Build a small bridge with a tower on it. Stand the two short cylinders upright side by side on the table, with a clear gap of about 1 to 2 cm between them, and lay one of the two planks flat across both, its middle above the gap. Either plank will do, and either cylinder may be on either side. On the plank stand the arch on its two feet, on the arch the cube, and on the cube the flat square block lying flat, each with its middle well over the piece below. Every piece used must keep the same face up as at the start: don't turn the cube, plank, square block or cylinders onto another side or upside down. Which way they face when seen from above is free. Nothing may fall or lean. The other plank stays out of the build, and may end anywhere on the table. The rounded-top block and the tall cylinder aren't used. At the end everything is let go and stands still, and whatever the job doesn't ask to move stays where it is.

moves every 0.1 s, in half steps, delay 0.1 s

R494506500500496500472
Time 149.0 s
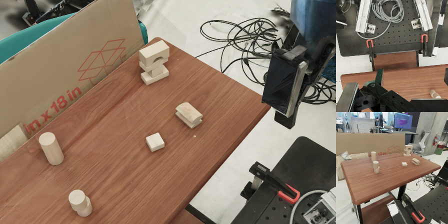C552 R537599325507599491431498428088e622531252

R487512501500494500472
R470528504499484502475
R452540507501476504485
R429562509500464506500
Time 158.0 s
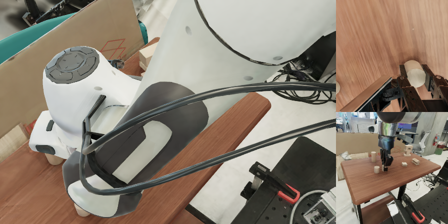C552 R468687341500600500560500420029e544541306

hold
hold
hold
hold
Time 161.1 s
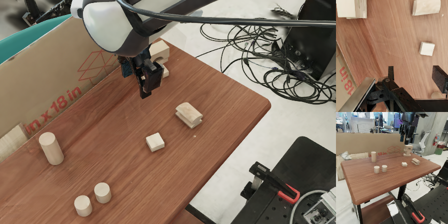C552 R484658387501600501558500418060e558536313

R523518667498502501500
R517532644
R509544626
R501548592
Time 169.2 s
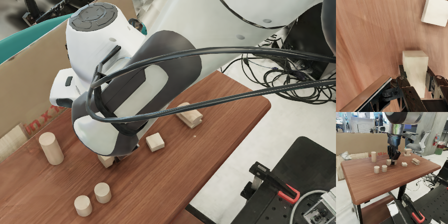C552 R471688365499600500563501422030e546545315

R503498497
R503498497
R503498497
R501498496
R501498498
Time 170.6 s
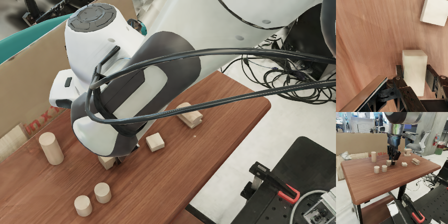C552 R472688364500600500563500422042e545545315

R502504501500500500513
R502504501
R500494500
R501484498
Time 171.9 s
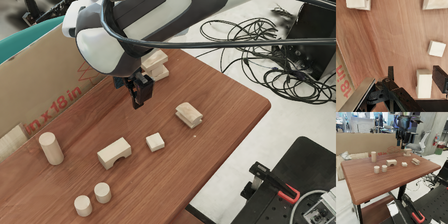C552 R480665387502600503561501421060e554540316

R537522661493496504500
R522542640492496506500
R513556620494496507500
R502558586494494507500
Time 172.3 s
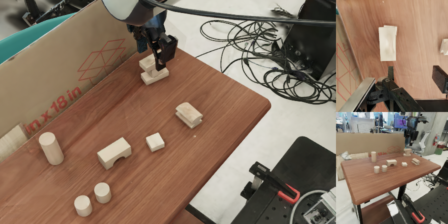C552 R491666412503600502561500421060e555547326

R493556560494494507500
R486540533494496507500
R482524518494496507500
R485512510496496507500
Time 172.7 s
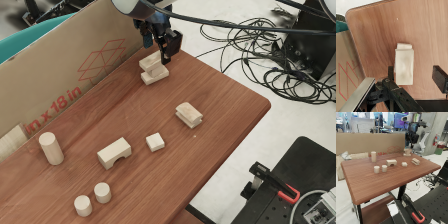C552 R491672419503600502562499421060e554553332

R486508506496496507500
R489508503496496507500
R489510501494496507500
R491510502494498505500
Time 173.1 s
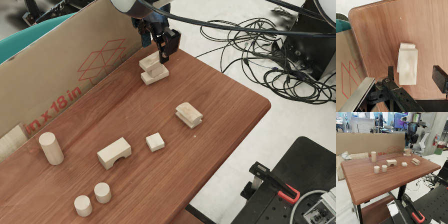C552 R491672419502600502562500422060e553554332

R495508503
R497506503
hold
hold
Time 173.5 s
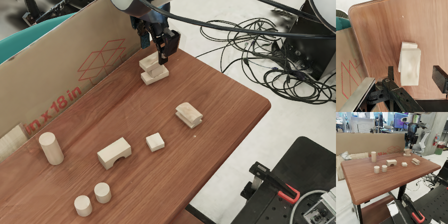C552 R490674420501600500563499422060e553555333

R499498498
R499498498
hold
hold
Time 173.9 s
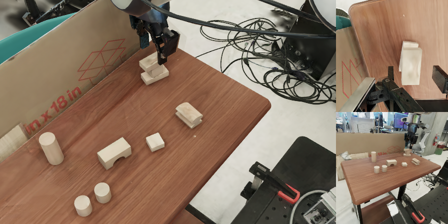C552 R490674420500600499563499422060e553555334

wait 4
R502506499
R502516499
R502524499
R502532501
R501530502
R499524504
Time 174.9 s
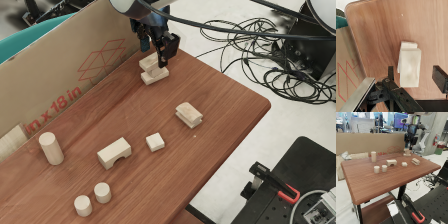C552 R490677419501600498563498422060e553556334

R496516507
R495508509
R493504508505502504500
R493504508505502504500
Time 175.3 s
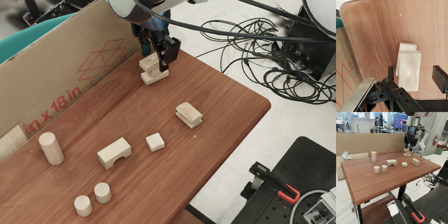C552 R490678418502600498563497422060e552557335

R495504509
R497506503
R499506502
R501504498
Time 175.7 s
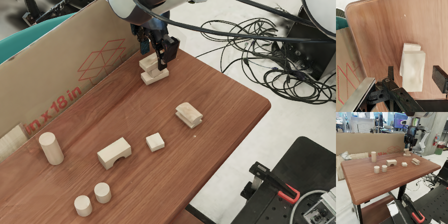C552 R490678420500600500563500422060e552557335

hold
R503498497
R503498497
R502496499
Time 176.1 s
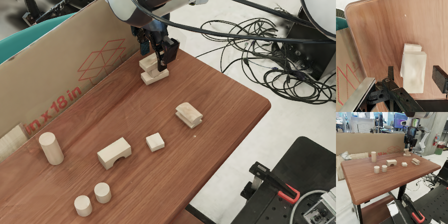C552 R490679420500600500563500422060e552557335

R501496498
R501496498
R501496498
R501496498
R501496498500500500460
R501496498500500500460
R502498499500500500460
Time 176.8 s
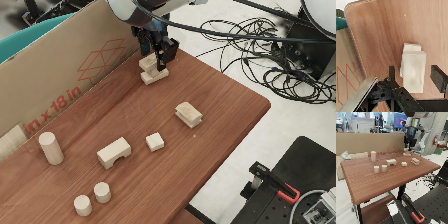C552 R490679420500600500562500422052e552557335

R503500497500500500460
R502500499500500500463
R501500498500500500472
R500490500500500500472
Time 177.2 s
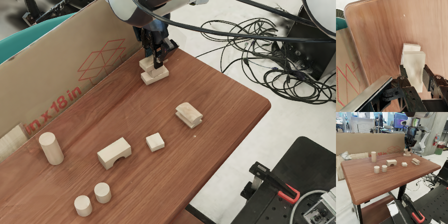C552 R490679420500600500562500422028e553557335

R500480500500500500472
R495456488
R493434473
R486430442
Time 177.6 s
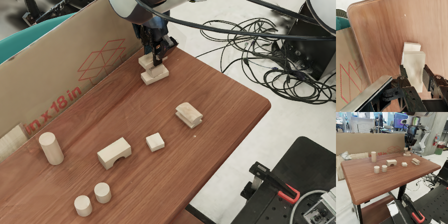C552 R489676420499600501562501422028e553555333

R481432415
R472454380
R468474353497498495490
R462490335
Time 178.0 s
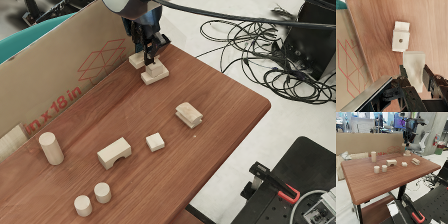C552 R483666406498600499562500422028e555547326

R460496330
R462498331
R463496333
R464494336506500495490
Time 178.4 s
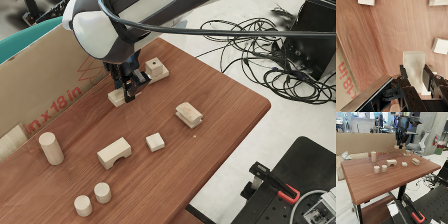C552 R475667379499600497562499422028e554540316

R463492339505500497490
R463500348507500498490
R464506356507500498490
R469528383507500498490
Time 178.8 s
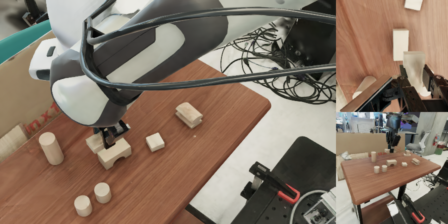C552 R468667356499600497562498422028e554536308

R473548405
R480562438
R483574464
R486566490
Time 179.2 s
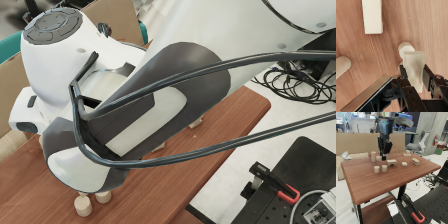C552 R465673339500600499562499421028e552535304

R486554504
R486538513
R487524515
R487514517
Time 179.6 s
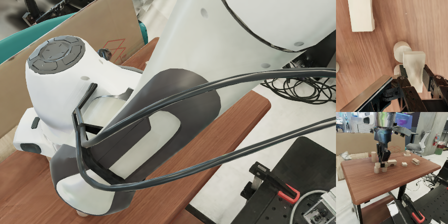C552 R465680336500600498562499421028e548538305

R486510519
R486508519
R487508517
R487508515
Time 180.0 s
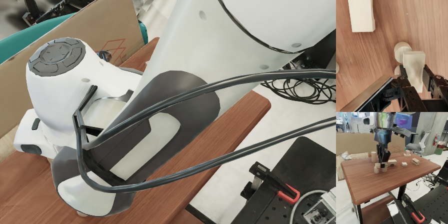C552 R465680337500600499562499421028e548538305

R488508511
R490506505
R493502502
hold
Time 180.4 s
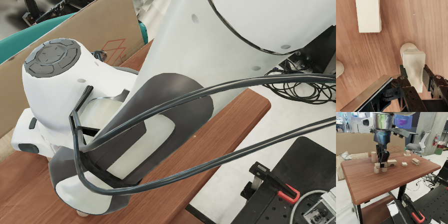C552 R464681339500600500562500422028e547539306

hold
R504498499
R504498499
R505498497
R505498497
R505498497
R505498497
R505498497
R505498497498500499532
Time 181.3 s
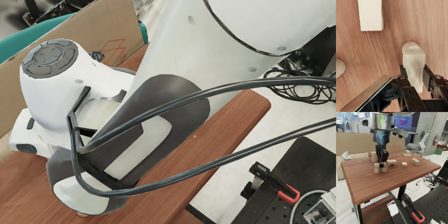C552 R463682339500600500562500422028e546540306

R505500497498500499532
R505500497498500499532
R502500499498500499523
R502500499500500500513
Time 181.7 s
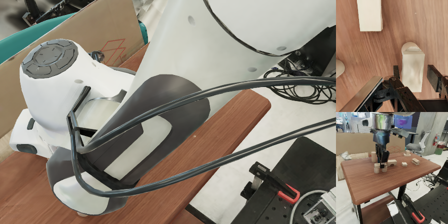C552 R463682339500600500562500422051e546540306

hold
R502490499
R502482501
R505460512
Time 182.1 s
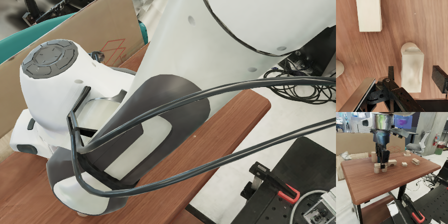C552 R463681339500600500562500422060e547539306

R508440521
R516438546
R522446567
R529474587
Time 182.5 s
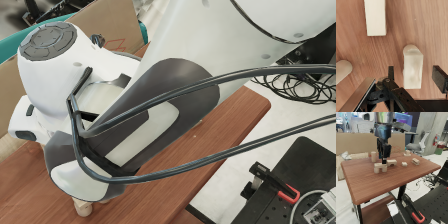C552 R465675342501600501562501421060e549537305

R533500603
R528532598496496501500
R518552589495496503500
R503556563495496503500
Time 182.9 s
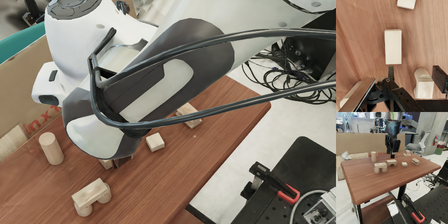C552 R473674358502600502562500421060e552537309

R491552547495498503500
R480538527496498505500
R476524518498498506500
R476514512498498506500
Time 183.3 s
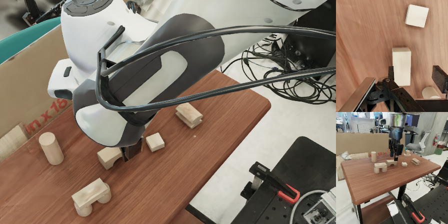C552 R474679362503600501561499421060e551540313

R478508510498498506500
R478508510498498506500
R481508509498498506500
R483508508
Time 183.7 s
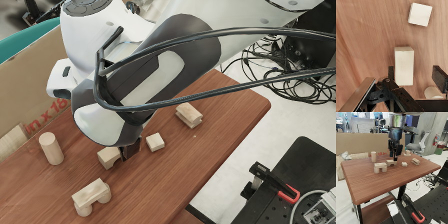C552 R473680363502600500562499421060e550541313

R490508507
R494506505
R499502504
hold
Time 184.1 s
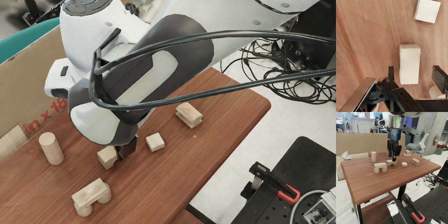C552 R471681364500600500562500422060e549542314

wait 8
R501510498
R501524498
R501536498
R501550498
R502546499
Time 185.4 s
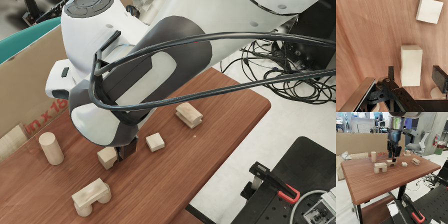C552 R471683364500600500562500422060e548543315

R502538501
R501524502
R499514504
R499508504
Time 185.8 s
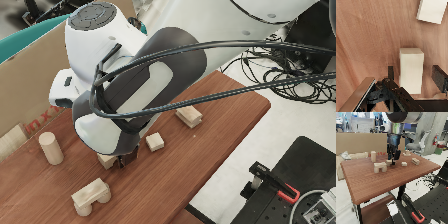C552 R472687363500600499562499422060e547545316

R498508506
R499508504
R499508504
R499508504
R499506504
R499504504
R499502504
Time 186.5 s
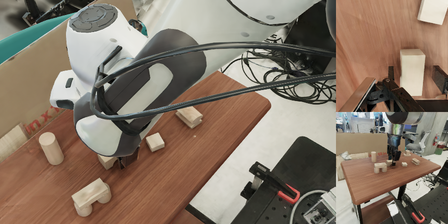C552 R472688363500600499562499422060e547545317

hold
hold
hold
hold
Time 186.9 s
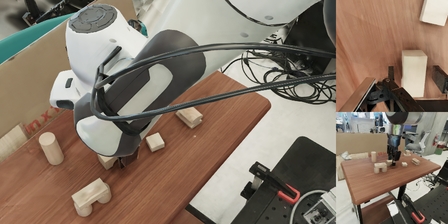C552 R472688364500600500563500422060e546546317

hold
hold
R501500498500500500460
R501500498500500500460
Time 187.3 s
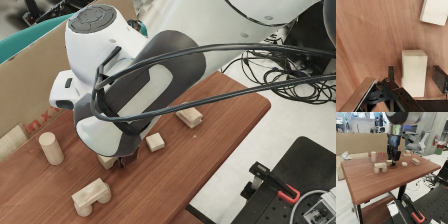C552 R472688364500600500562500422058e546546317

R500500500500500500460
R500502500500500500460
R500500500500500500464
R501500498500500500470
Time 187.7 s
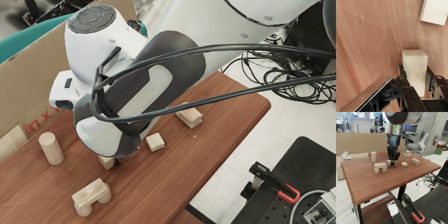C552 R472688364500600500562500422030e546546317

R501490498500500500470
R500480500500500500470
R501450498
R501420498
R499398481
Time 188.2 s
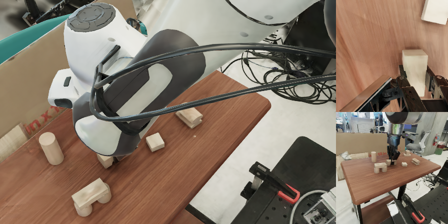C552 R471687364499600500562501422030e547545316

R498384462
R490402426
R486426396
R485458373
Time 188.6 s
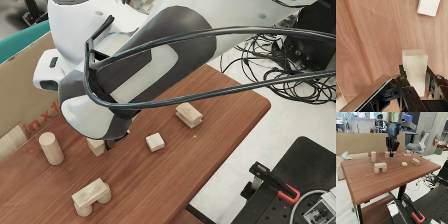C552 R467672360499600502562502422030e550539310

R486478363
R492490383
R498492408
R506506443
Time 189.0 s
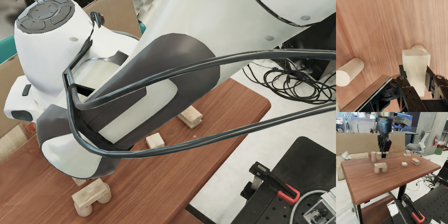C552 R462671344500600501563501422030e551536305

R511520470
R514524487
R512528493
R509522496
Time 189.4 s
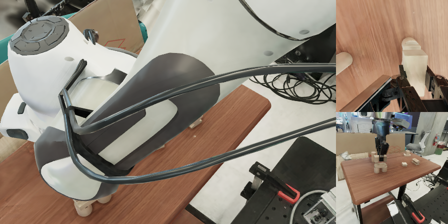C552 R462674339500600500562500422030e550537304

R507516498
R506508500
R506502500
R506498500
